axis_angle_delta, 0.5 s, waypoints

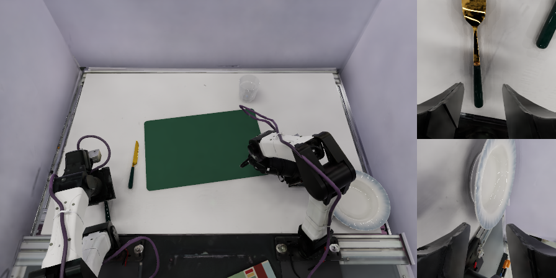R 191 -339 88, 8 -90 -42, -13 -43 89, 42. L 151 341 59, 35 7 -93, 27 -96 3, 45. Camera -166 6 953, 51 0 -86, 0 -100 0

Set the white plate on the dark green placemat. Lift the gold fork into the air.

right position: -1.2 -1.4 1.3; rotation: -0.61 0.20 0.76 10.6; gripper: 4.2
left position: 0.1 0.8 0.9; rotation: 0.95 0.02 -0.31 1.5; gripper: 4.5
